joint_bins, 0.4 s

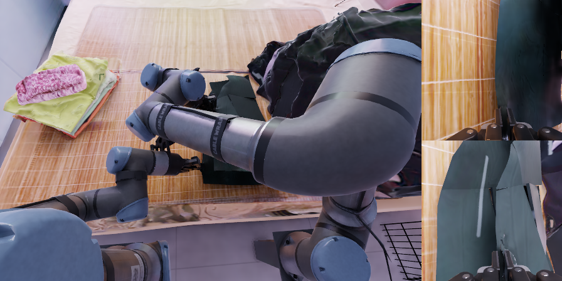R joints -38 -120 -89 -88 61 56, 542 -50 100, 14 -62 -77, 0 -78 62, 9. L joints -83 -93 -155 -17 45 1, 320 17 52, 14 -70 -70, 0 -71 70, 9. Camera 77 7 754, 45 -5 -89, -7 -100 2

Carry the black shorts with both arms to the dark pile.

127 134 129 123 128 127 153 128 128 128 128 128 128 14
